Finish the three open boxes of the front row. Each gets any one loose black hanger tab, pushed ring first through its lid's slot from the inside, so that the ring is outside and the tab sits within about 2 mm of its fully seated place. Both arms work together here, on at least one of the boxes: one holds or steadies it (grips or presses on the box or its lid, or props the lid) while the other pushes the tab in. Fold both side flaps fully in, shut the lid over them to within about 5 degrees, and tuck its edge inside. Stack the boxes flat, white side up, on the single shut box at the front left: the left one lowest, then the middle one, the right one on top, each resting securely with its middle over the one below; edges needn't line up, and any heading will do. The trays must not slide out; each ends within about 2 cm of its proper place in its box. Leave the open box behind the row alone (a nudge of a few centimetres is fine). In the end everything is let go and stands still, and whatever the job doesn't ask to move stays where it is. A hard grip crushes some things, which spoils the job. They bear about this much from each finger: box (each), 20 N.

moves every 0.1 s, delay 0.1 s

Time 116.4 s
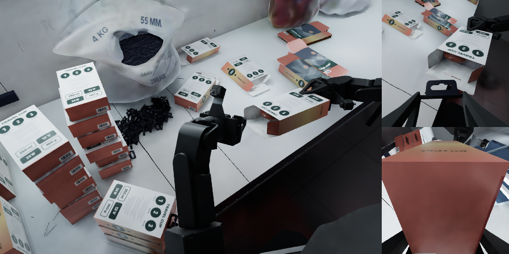C549 R583642400409499458488405529055e685602386 L531627367566543561575469441051e493648270

R480486508498485504500 L523478500502513499500
R482491505498488503500 L520483502502510498500e484482516
R489497502499494501500e486510504 L513490502500506498500e487486509
R492501501 L500499500499502503500
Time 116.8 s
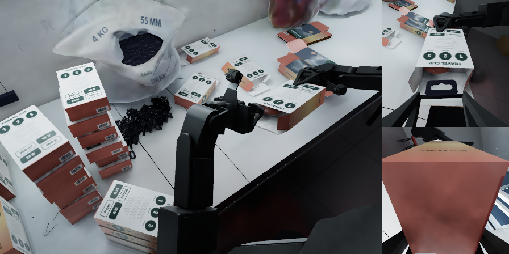C549 R578637402418495442486405529055e677605390 L540619367576540551564469430051e487642276

R496500500 L497500499
R496501498 L498501499
R496500499
R496500498 L498500499
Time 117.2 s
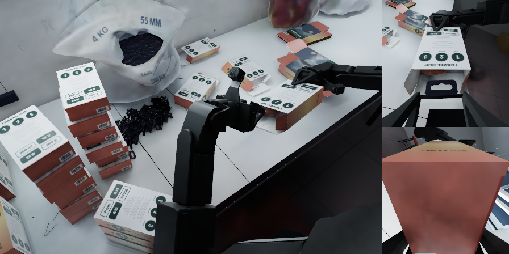C549 R578637402418495443486405529055e676606390 L539620367575541552565469430051e486641277

R496501498
R498501499
hold
hold
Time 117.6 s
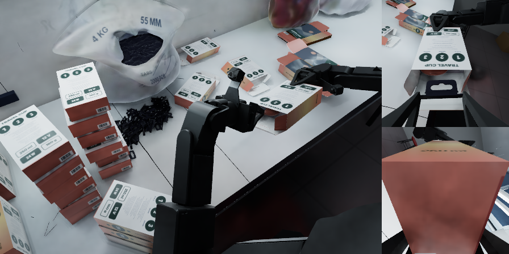C549 R577637402418494443486405529055e676606390 L539620367575541552565469430051e486641277

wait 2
L508514503501502499489
L516528506501504499489
L512537499498502498490
L509535490498502497490e506509482
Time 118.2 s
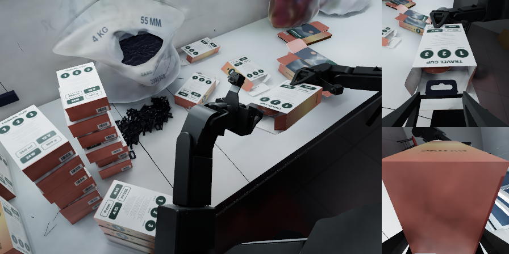C549 R577637402418494443486405529055e676606390 L541627367576540551563471428051e487642275

L503532485e502506476
L497534484
L500531487
L502527490
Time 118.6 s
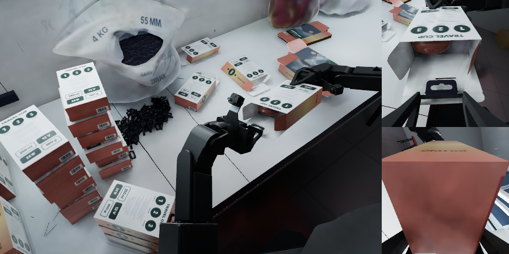C549 R577637402418494443486405529055e676606390 L541638362577539550562471427051e488645268

L504519495
L505515498
L507508502
L509503504
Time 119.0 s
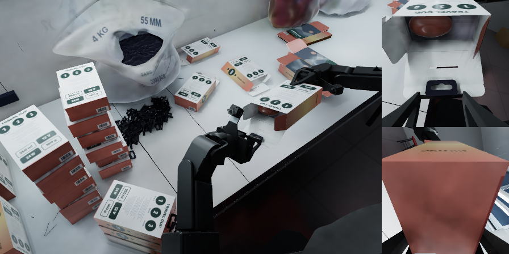C549 R577637402418494443486405529055e676606390 L541643361577540550563470428051e490646265

L511501504
L512499505
L510499504
L508499502
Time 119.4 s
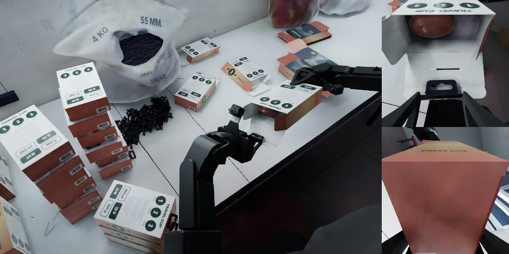C549 R577637402418494443487405529055e676606390 L542643362577540550563470428051e491647266

L506500502
L506500502
L506500502
L507500501
L505500501
